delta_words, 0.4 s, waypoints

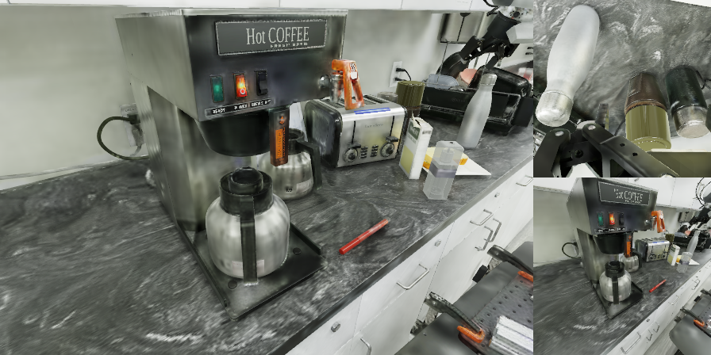R 639 137 919, -4 88 47, -99 2 -12, 88. Camera 428, -1 48 88, 100 2 0

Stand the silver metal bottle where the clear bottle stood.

R right 121 up 26 away 38 tipaway 1 cw 1 tipleft 1 open 1
